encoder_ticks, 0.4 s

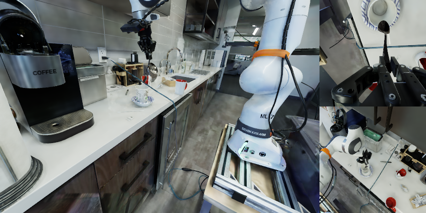R joints -37 9 49 -96 -23 95 118, 577 10 288, -7 -28 -96, 97 -22 -1, 17. Camera 103 649 334, 46 -79 -41, -84 -53 7
1627,2145,2606,956,1789,3129,3389,17

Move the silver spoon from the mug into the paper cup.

1599,2147,2596,862,1850,3252,3366,0
